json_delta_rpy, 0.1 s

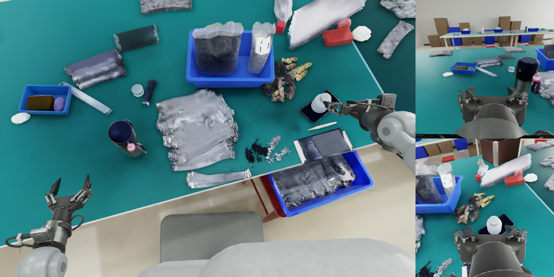R 574 -465 176, 68 9 -73, 2 -99 -10, 89. L 338 439 190, 90 8 -42, 9 -100 0, 89. Camera 116 24 1035, 37 -2 -93, -5 -100 0

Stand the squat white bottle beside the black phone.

{"right": {"position": {"x": -0.9, "y": -3.1, "z": -10.0}, "rotation": {"roll": -1.1, "pitch": 1.9, "yaw": -1.9}}, "left": {"grip": 1.00}}
